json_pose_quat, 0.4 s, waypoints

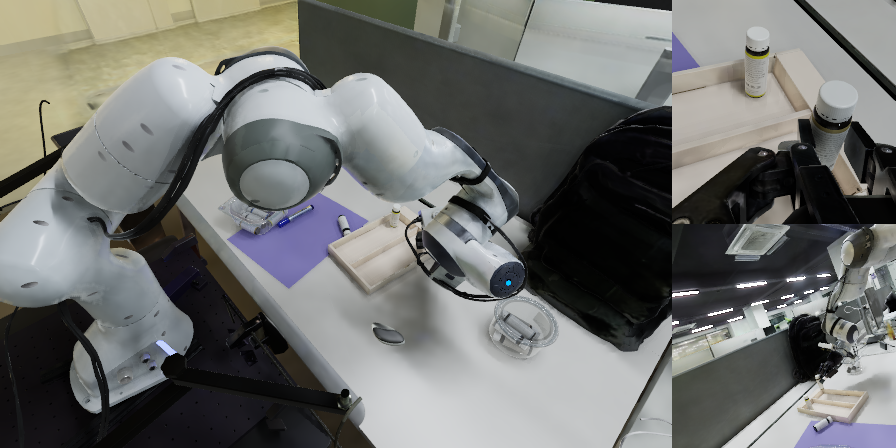R 655 -183 92, 46 72 -51, 86 -50 8, 23. Camera 43 -510 753, 47 54 -70, 75 -66 0
{"arm": {"position": [0.655, -0.183, 0.092], "rotation": [0.217, -0.744, -0.450, -0.444], "gripper": 0.023}}

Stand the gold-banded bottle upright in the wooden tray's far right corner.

{"arm": {"position": [0.659, -0.181, 0.060], "rotation": [0.249, -0.752, -0.424, -0.439], "gripper": 0.000}}
